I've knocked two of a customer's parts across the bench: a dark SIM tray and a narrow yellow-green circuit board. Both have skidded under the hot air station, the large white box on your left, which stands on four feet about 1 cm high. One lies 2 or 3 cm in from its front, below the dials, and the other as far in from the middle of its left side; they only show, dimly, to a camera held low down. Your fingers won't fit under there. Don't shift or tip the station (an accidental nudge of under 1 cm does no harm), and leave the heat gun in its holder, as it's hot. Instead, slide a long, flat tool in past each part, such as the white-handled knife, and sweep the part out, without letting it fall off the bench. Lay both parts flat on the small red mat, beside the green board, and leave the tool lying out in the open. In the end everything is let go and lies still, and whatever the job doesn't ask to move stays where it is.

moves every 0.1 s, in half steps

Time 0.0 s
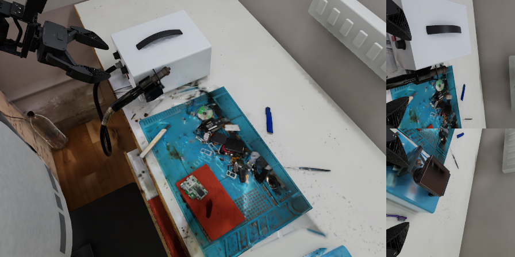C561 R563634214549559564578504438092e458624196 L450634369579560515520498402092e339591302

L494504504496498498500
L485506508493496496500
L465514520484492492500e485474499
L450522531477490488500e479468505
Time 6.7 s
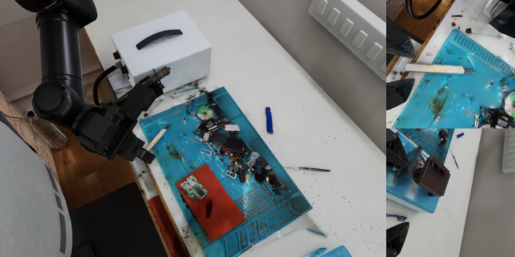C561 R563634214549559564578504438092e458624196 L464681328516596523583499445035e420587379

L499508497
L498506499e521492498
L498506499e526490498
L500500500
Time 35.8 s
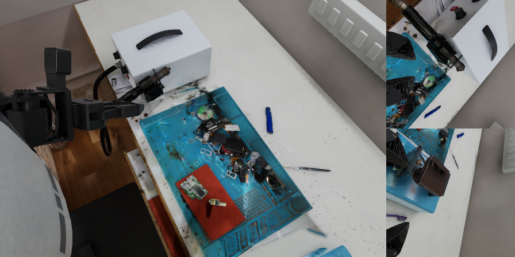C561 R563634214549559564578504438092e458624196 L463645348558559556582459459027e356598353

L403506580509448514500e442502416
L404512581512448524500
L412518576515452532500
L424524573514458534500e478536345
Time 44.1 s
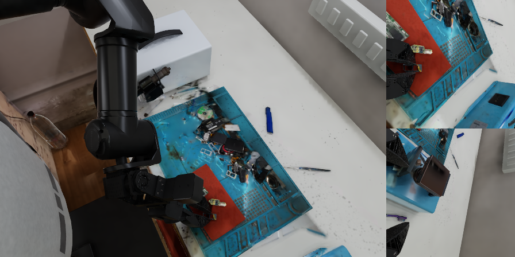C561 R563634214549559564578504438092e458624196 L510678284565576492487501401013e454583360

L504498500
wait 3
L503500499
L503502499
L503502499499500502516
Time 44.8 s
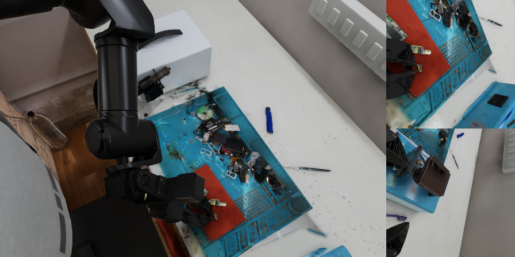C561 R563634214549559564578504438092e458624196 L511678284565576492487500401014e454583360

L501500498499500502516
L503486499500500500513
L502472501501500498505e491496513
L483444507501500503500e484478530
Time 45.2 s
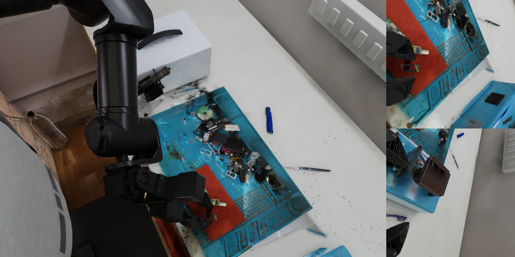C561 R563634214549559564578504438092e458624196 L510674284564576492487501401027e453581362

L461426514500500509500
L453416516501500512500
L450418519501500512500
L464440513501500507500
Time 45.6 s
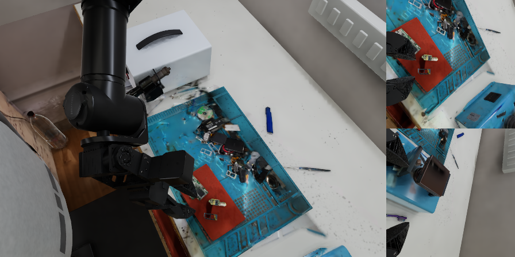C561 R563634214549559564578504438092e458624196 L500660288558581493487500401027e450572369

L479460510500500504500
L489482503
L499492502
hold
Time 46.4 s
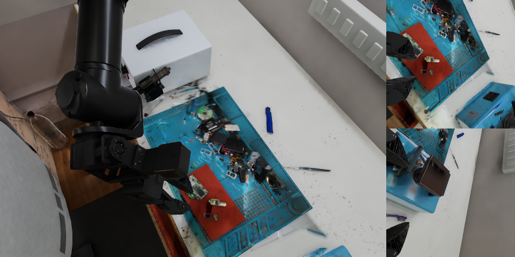C561 R563634214549559564578504438092e458624196 L498656288556582492487500401027e449569371

hold
hold
hold
hold
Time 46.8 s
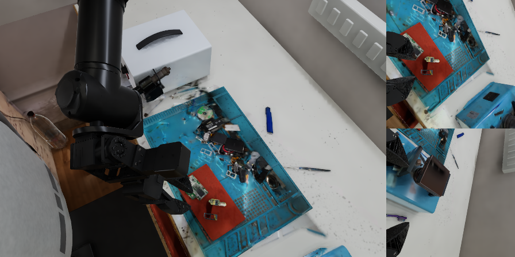C561 R563634214549559564578504438092e458624196 L498656288556582493487500401027e449569371

hold
hold
hold
hold
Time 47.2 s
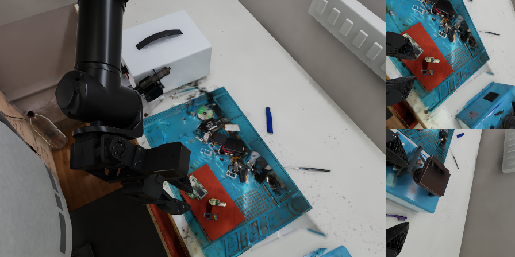C561 R563634214549559564578504438092e458624196 L498656288556582493487500401027e449569371

done
